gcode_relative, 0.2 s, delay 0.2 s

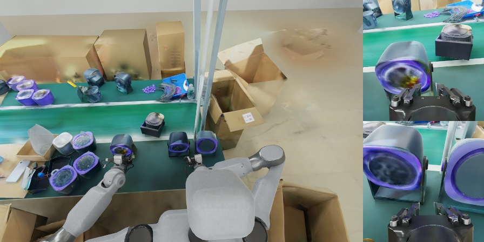R 491 -42 90, 75 9 -66, 15 -99 3, 30. L 490 382 164, 80 4 -60, -1 -100 -8, 29. Camera -80 59 1137, 65 -3 -76, -5 -100 0

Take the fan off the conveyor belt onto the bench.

T1 G91 G1 X-1.6 Y-3.7 Z2.1 A0.8 B0.8 C0.9 S29.9
T2 G91 G1 X38.0 Y-31.5 Z-0.5 A-1.0 B3.9 C-2.8 S30.1
